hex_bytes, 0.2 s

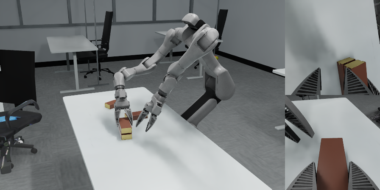R -115 794 1632, 15 69 -71, -98 1 -20, 84. L -3 778 1557, -49 87 -2, -87 -49 -3, 59. Camera 861, 0 34 94, 100 0 0

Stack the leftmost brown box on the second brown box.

7FC7F580B8067EF7FA18C8008008008008008007EF
